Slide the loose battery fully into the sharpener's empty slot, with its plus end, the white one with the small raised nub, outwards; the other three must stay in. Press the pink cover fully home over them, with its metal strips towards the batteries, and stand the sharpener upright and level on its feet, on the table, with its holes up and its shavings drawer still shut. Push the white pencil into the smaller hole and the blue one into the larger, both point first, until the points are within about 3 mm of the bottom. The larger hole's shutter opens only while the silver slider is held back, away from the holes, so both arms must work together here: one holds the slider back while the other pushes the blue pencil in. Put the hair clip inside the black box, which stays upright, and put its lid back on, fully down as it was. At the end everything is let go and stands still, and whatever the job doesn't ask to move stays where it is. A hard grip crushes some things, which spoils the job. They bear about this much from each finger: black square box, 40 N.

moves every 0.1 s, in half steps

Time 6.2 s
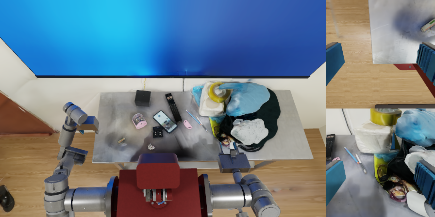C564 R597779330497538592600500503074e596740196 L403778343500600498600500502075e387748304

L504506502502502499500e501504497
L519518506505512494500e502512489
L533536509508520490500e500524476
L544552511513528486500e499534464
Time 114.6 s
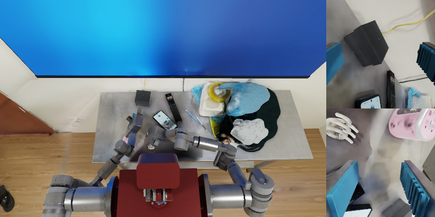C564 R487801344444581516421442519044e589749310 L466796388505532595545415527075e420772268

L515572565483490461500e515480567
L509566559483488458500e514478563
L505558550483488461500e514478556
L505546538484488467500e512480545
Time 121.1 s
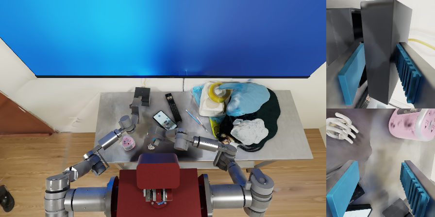C564 R487801344444581516421442519044e589749310 L467803412507547588498412547030e416755302

L464454511486460461500e515494504
L459444504478450447500e519492506
L465444488471448437500e522490507
L477450474470450436500e522490507
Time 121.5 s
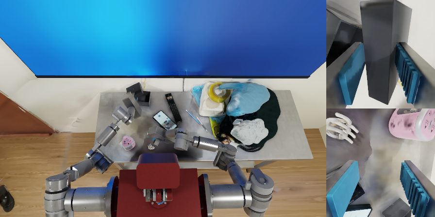C564 R487801344444581516421442519044e589749310 L459792412497561579447432551030e420754304

L491456465472460442500e521490505
L499464467475472454500e517492503
L504478478485484471500e512494504
L504492492495494489500e506498501
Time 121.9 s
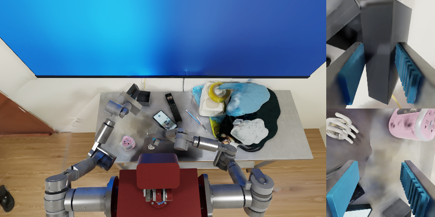C564 R487801344444581516421442519044e589749310 L459785406502571570423457546030e423752304

hold
hold
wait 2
L494500502500496500500e500500500
L477498509499490496500e499496503
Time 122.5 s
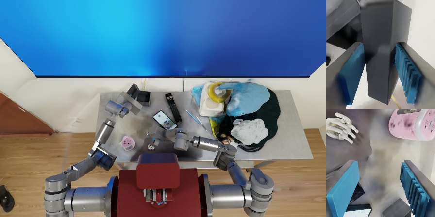C564 R487801344444581516421442519044e589749310 L458785406502572570421458545030e423752305

L458500517496482491500e500492507
L438500523493474486500e502488511
L424502523492466481500e504484512
L414506520491458477500e502482513
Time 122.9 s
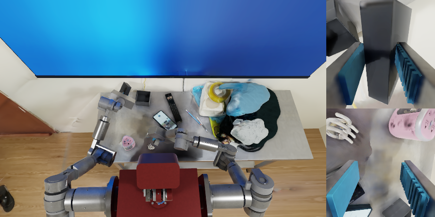C564 R487801344444581516421442519045e589749310 L444786411496575566408471527030e423750307

L409510516489454474500e503480515
L412514510486452469500e505476518
L419518502485450464500e507474517
L431522494486450461500e507474517
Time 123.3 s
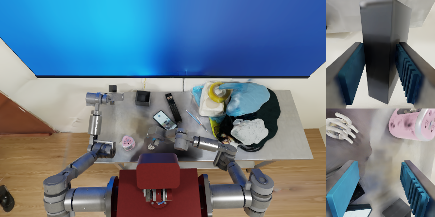C564 R487801344444581516421442519045e589749310 L426789412493583555400496493030e424745310

L447528486484450460500e507474514
L462530480483452458500e510472515
L481528476483456458500e510472515
L500528476483458458500e512472514
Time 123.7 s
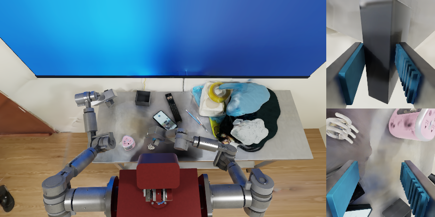C564 R487801344444581516421442519045e589749310 L419796407502590543412522458030e426739313

L515524475483462458500e511472512
L527518476484468460500e510474510
L534514479485474464500e511478509
L537510484487478470500e510480508
